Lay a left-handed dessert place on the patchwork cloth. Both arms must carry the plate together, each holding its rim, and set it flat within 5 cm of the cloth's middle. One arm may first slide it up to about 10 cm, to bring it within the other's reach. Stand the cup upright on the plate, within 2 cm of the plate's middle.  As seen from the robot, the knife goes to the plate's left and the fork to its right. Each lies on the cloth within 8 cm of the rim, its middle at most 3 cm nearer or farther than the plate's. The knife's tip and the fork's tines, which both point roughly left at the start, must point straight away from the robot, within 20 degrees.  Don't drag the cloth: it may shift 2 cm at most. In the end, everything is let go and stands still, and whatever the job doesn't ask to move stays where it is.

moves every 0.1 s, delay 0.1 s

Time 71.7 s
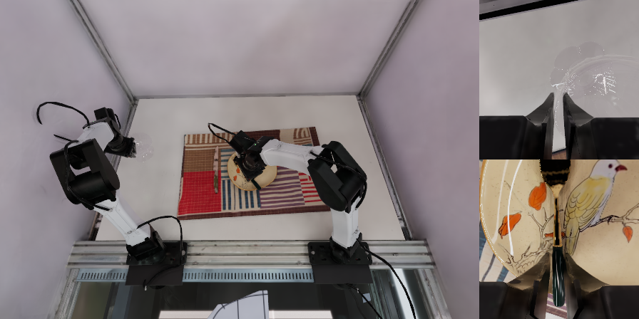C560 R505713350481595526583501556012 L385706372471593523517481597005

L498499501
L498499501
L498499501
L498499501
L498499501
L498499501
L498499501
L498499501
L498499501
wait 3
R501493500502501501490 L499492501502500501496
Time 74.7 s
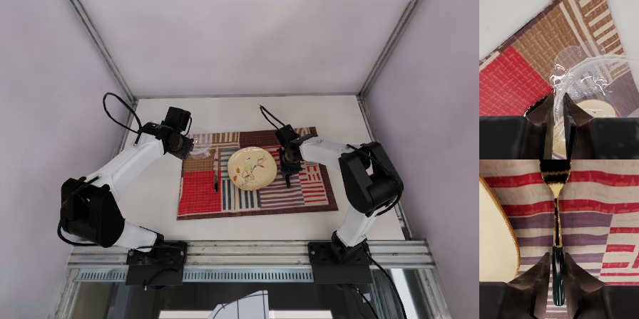C560 R542716356497595530600501507012 L452685362484586548551465579005

R504500504503504498490 L582500482497508498496
R504500504503504498490 L582501482496508498496
R504500504503504498490 L574505482496507499496
R504499504503504498490 L567510482495506500496
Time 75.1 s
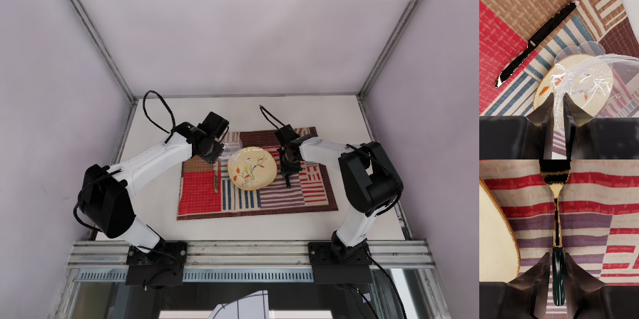C560 R542716356497595530600501506012 L482685357494587549560464572005

R504499504502504498490 L550518485493503503496
R505499504502503498490 L538524486492502505496
R505499504502503498490 L520525489492500505496
R504499503502503498490 L508523490493499506496
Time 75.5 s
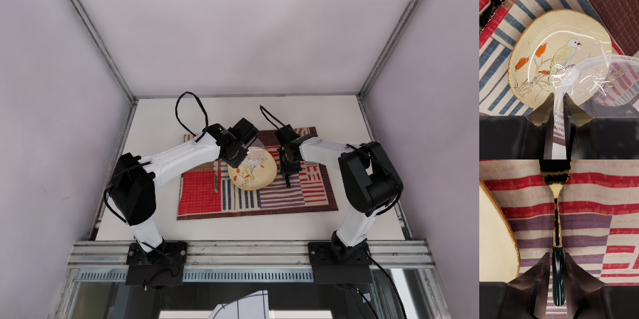C560 R542716356497595530600501506012 L496689355495589546563467570005

R504499503502503498490 L502515491495499505496
R504499503502503498490 L502508492496500503496
R504499503502503498490 L501504493497501503496
R504499503502503498490 L501502493497501502496
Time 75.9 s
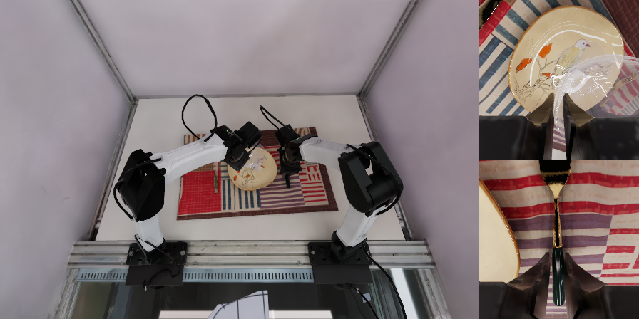C560 R542716356498595530600501506012 L497694355492590543562471573005

R503499503502503499490 L502502493497501502496
R503499503502502499490 L502502492497501502496
R501499502 L502502492497502502496
R501499502 L502502492497502503496
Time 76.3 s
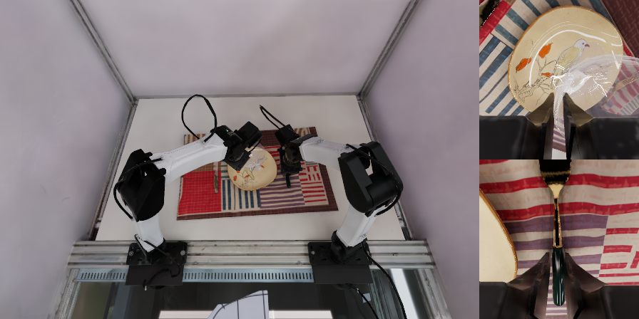C560 R543716356499595531600499504012 L497694355492590543562471573005

L502503492497502503496
L502503492497502503496
L501503492497502503496
L501504492497502503496
